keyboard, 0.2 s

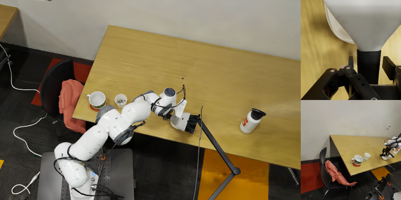R 121 1839 806, 3 100 -2, -38 0 -92, 52. Camera 1928, 0 89 45, 100 0 0

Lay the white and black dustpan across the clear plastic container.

-
